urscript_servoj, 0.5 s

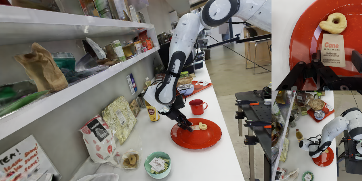R joints 4 46 4 -103 -5 113 1, 471 60 15, -56 -11 -82, -19 98 0, 58. Camera 346 746 537, 48 -83 -29, -87 -40 -31
servoj([0.0653, 0.8003, 0.0710, -1.7922, -0.0873, 1.9691, 0.0118])
rq_move(86)

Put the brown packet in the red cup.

servoj([0.0644, 0.7966, 0.0701, -1.7942, -0.0830, 1.9679, 0.0086])
rq_move(239)
